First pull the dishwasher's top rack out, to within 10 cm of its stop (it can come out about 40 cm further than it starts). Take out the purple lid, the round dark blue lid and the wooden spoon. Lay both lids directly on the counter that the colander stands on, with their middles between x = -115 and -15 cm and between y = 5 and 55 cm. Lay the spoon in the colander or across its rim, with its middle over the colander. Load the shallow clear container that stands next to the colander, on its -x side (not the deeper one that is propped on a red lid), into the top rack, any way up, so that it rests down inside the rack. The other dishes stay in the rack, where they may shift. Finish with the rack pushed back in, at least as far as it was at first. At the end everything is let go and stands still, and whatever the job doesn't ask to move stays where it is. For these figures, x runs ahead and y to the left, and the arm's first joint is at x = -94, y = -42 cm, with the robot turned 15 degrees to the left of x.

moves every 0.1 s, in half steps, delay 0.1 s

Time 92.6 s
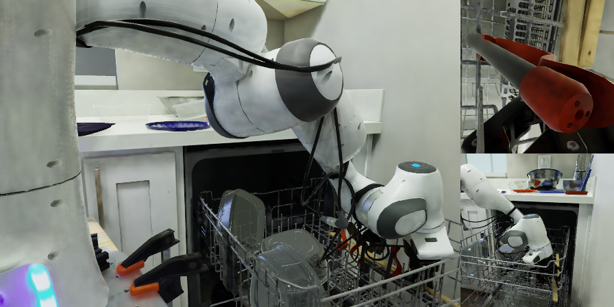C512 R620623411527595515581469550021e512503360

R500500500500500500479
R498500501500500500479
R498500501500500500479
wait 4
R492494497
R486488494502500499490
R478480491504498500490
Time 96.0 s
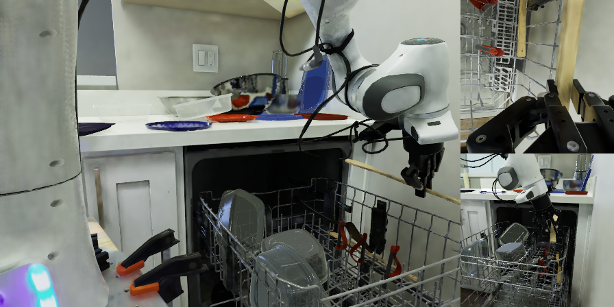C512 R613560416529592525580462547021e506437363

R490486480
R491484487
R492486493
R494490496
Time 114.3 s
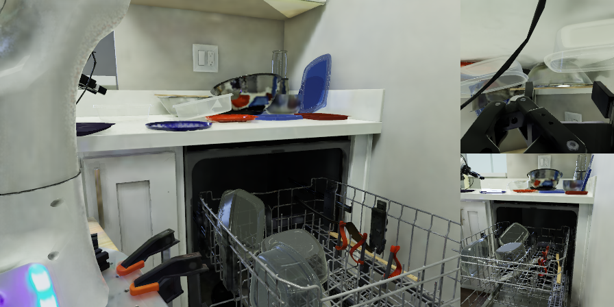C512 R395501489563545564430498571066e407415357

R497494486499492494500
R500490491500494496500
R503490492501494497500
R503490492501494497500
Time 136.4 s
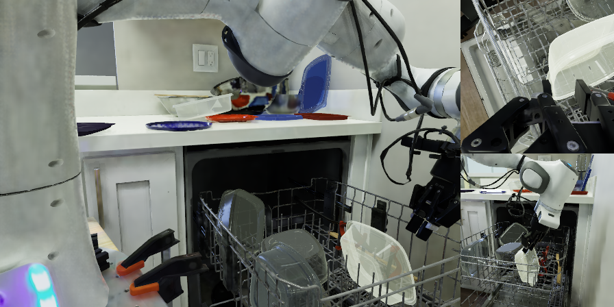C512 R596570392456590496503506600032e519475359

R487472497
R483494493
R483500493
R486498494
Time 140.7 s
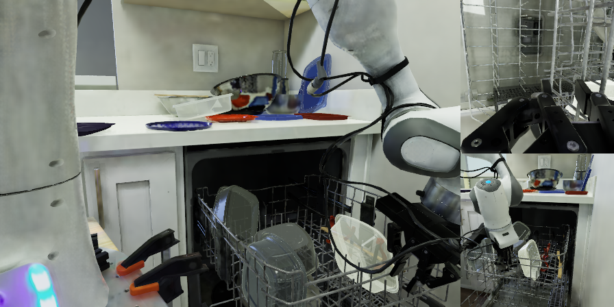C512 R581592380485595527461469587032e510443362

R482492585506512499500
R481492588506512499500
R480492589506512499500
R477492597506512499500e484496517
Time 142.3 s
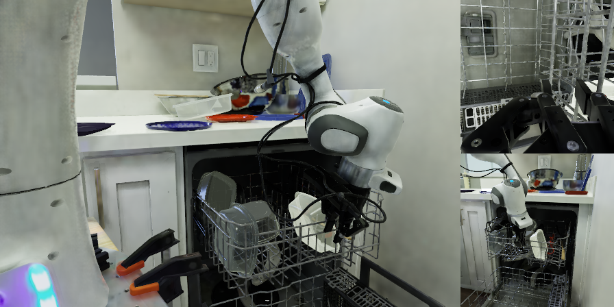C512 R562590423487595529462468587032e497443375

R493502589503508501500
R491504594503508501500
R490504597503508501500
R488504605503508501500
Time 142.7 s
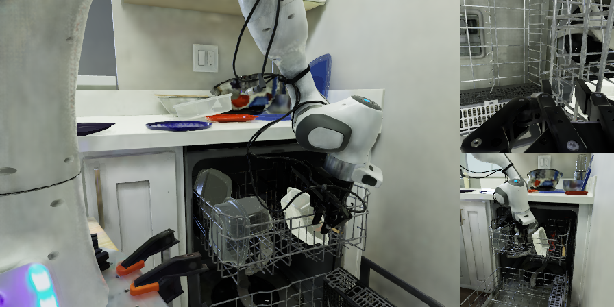C512 R557590434487595529462468587032e494445379

R494504590503508501500
R495504588503508501500
R498504581503508501500
R499504574503508501500
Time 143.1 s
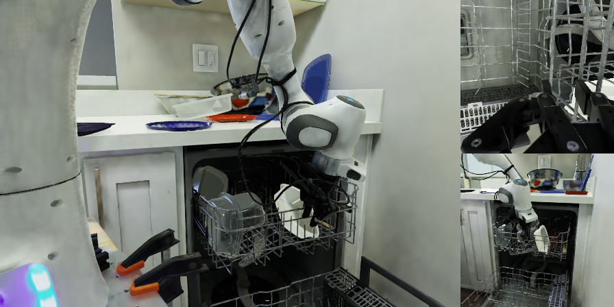C512 R554590443487595529462468587032e491447382

R503504568503508501500
R505504560503508501500
R509504554503508501500
R511504548503508501500
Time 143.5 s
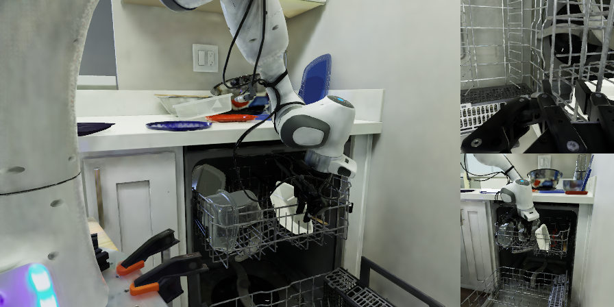C512 R551590450487595529462468587032e489449384

R511504544503508501500
R510504542503508501500
R510504542503508501500
R510504542503508501500
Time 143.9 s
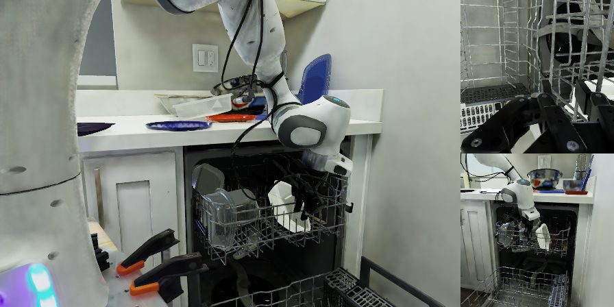C512 R550590453487595529462468587032e488450385

R513504538503508501500
R514504533503508501500
R516504528503508501500
R517504525503508501500
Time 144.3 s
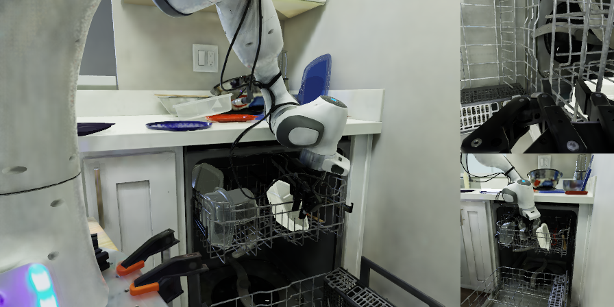C512 R549590455487595529462468587032e488451385

R516504523503508501500
R515504521503506501500
R513502516
R509500509
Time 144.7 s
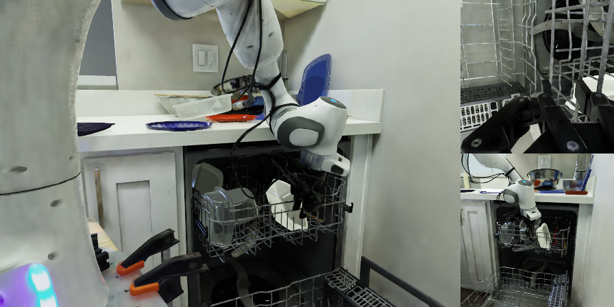C512 R551591457488595530464468587032e488452385

R506500504
hold
hold
R496500496
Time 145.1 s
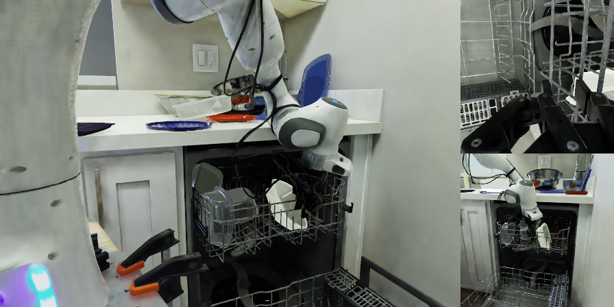C512 R552591459488594531465467588032e488454386

R494498496
R494498496
R496498496
R496498496
R496498497
R496498497
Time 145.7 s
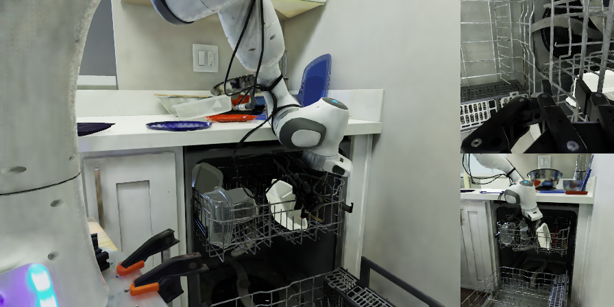C512 R552591458488594531465467588032e489453385

R498498496
R506486472
R517474449
R522438424500500500540
R523404408500500500540
R514374408500498500540
R503356411501498502540
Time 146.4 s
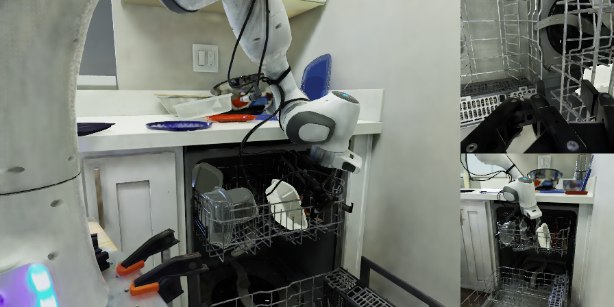C512 R558583449489594531466467588052e489446382

R491370424501496502535
R483392430498496501526
R481434445496496500518
R481468458495494498509
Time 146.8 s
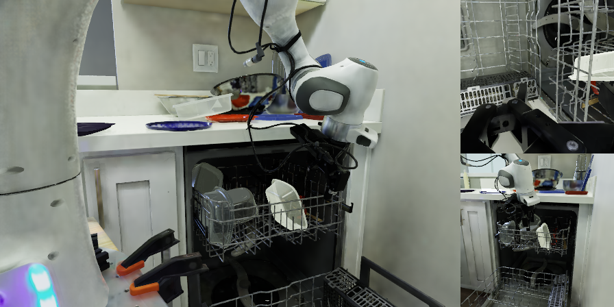C512 R559566443487593534468464588087e488433376

R485490470495494498500
R488500477494494496500
R493500481494494496500
R496498484494494496500
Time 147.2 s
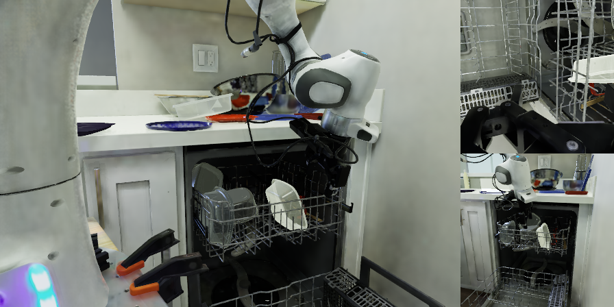C512 R557565440486594533467465588088e487429375

R498494487496496496500
R502494490
R503494492
R504496496
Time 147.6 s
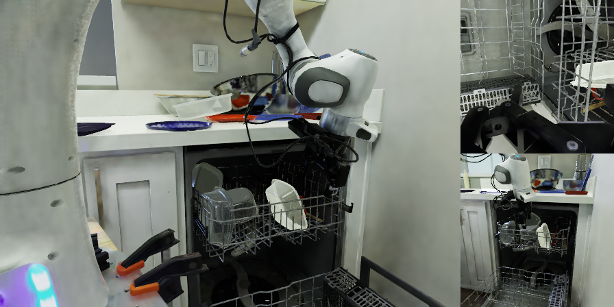C512 R556565439486594531465466587088e486429374

R504500498
hold
R503504501
R501504502
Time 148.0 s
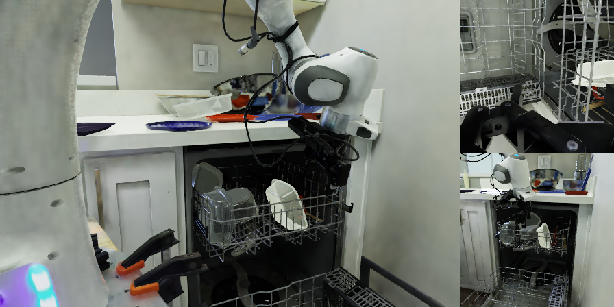C512 R556564438487594531465467588088e486428374

hold
hold
hold
hold
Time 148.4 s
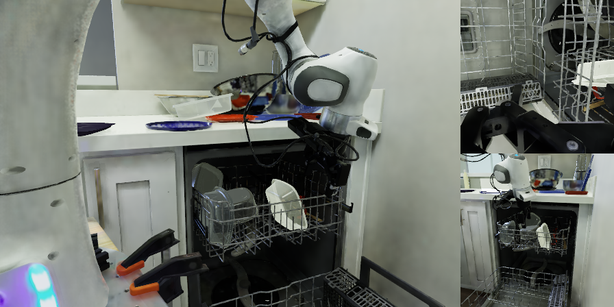C512 R556564438488594530465467588088e486428374

hold
hold
hold
hold
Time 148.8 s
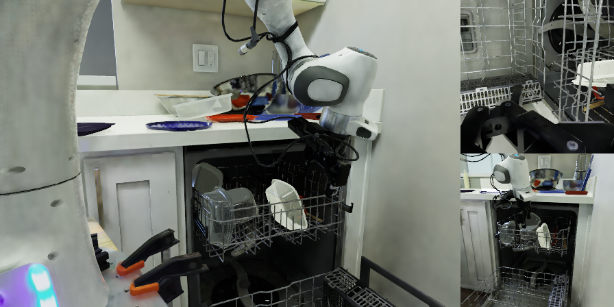C512 R556564438488594530465467588088e486428374

hold
hold
hold
hold
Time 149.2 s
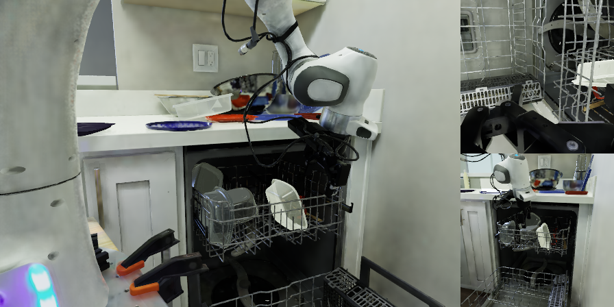C512 R556564438488594530465467588088e486428374

done
